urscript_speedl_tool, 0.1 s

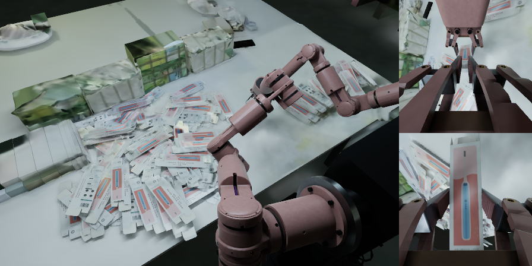R 247 833 865, -52 86 0, 64 39 -66, 48. L 244 727 793, 8 80 59, 65 41 -64, 12. Camera 962, 0 77 64, 100 0 0

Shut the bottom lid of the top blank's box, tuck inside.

speedl(in_tool([0.000, 0.000, 0.000, 0.00, 0.00, 0.00]), a=5) # right
rq_move(139) # right
speedl(in_tool([-0.077, -0.010, 0.003, -0.01, 0.42, -0.02]), a=5) # left
rq_move(223) # left
